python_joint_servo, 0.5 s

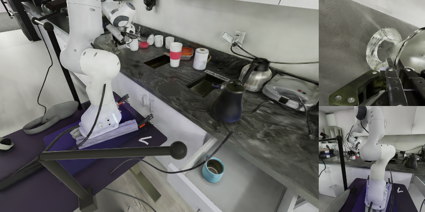R joints 28 17 19 -120 47 146 -9, 385 518 106, -15 55 -82, -23 79 57, 8. Camera -181 -624 549, 50 56 -67, 74 -67 0
arm.servo_j([0.496, 0.294, 0.338, -2.092, 0.820, 2.551, -0.158])
arm.gripper.move(0.008)

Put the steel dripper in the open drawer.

arm.servo_j([0.502, 0.267, 0.330, -2.108, 0.794, 2.540, -0.117])
arm.gripper.move(0.000)
